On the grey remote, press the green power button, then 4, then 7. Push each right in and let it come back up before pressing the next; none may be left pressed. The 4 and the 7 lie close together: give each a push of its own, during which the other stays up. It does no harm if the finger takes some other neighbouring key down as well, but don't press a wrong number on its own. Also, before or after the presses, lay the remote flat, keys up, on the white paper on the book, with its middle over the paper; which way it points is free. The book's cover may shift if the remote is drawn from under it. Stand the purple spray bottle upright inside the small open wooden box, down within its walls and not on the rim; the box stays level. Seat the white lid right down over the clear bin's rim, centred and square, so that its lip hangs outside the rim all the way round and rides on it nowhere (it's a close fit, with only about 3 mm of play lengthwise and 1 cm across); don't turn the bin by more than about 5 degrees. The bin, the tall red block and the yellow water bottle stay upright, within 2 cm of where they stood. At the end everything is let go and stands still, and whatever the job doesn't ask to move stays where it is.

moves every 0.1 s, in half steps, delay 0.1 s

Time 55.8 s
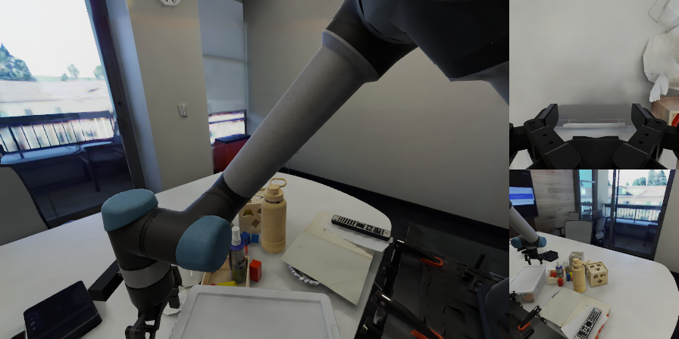C523 R451618313501600500510500599085

R486446500
R486444500
R486446500
R488458500
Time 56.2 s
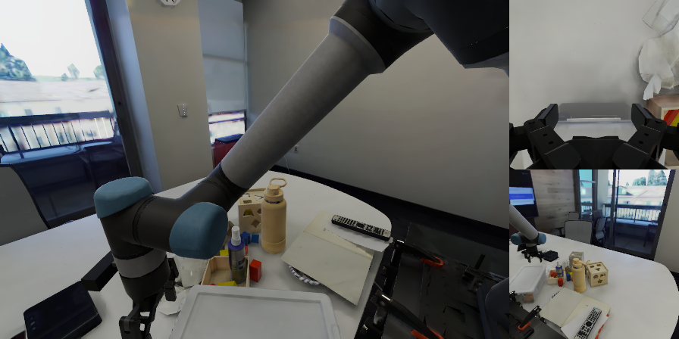C523 R450613314501600500510500599085

R491468497
R493480497
R495486497
R496490499
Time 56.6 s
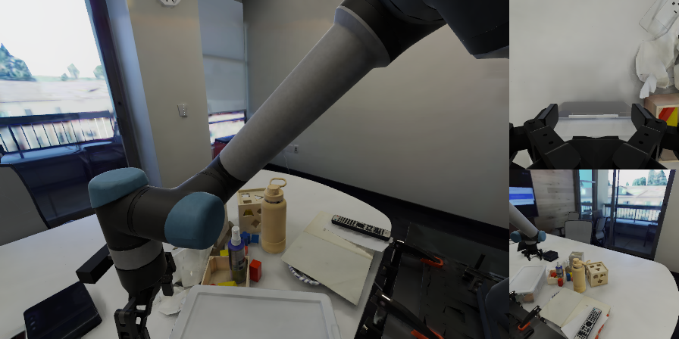C523 R449609314501600500510500599085

R496490499
R496492499
R498494498
hold
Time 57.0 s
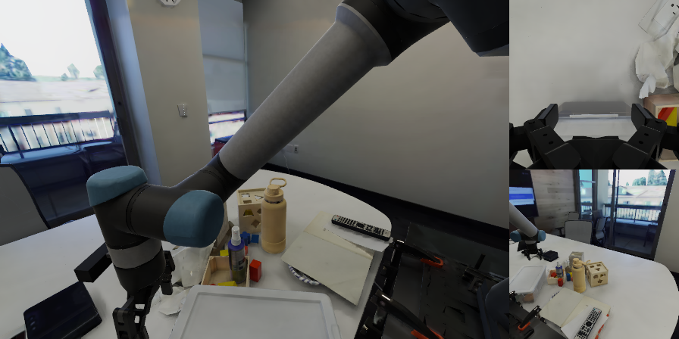C523 R449608313501600500510500599085

hold
hold
hold
hold
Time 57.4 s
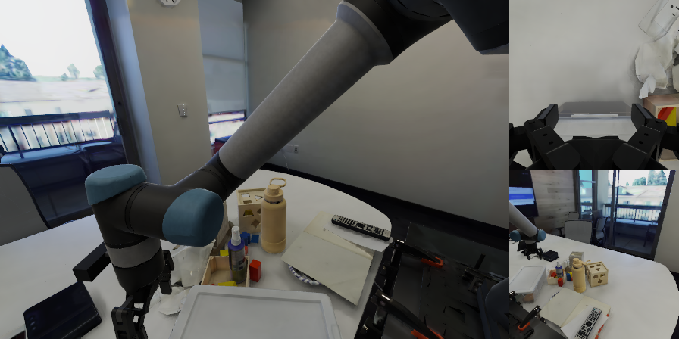C523 R449608313501600500510500599085

hold
hold
hold
hold
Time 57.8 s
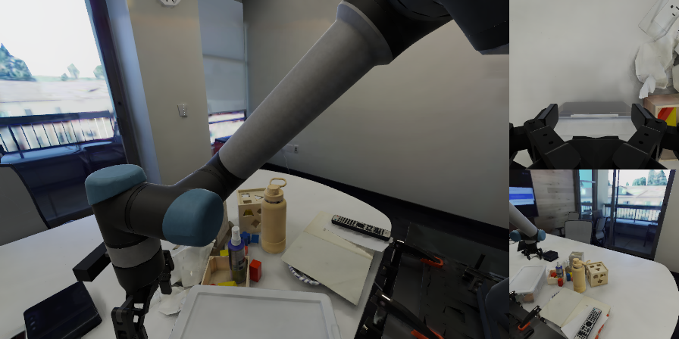C523 R449608313501600500510500599085

hold
hold
hold
hold
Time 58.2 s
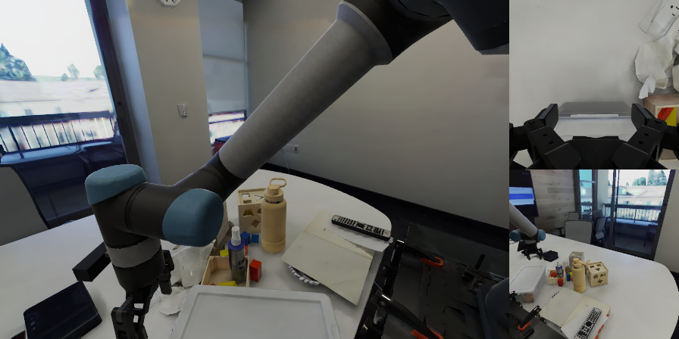C523 R449608313501600500510500599085

hold
hold
hold
hold
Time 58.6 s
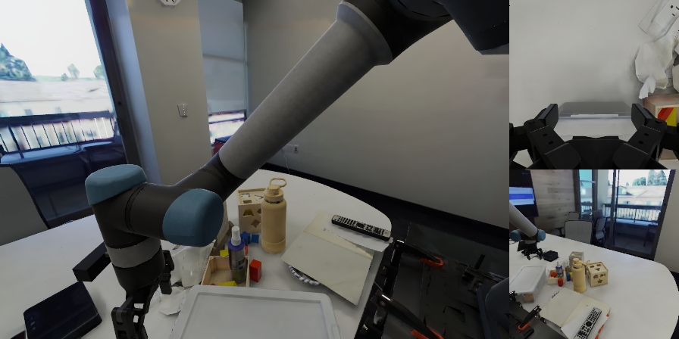C523 R449608313501600500510500599085

done
